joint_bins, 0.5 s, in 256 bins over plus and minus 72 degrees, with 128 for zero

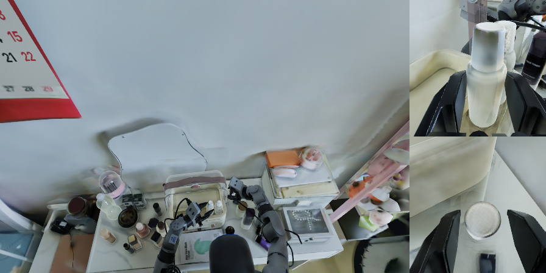R joints -72 -31 39 53 27 16 54, 414 -64 101, 36 69 -63, 89 -46 1, 43. L joints -27 38 -2 -23 -36 38 -34, 311 40 185, 51 -85 -15, -86 -51 0, 33. Camera -64 76 1107, 65 -4 -76, -7 -100 -1

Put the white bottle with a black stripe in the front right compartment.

128 128 128 126 128 129 127 0 130 127 126 130 131 124 128 142
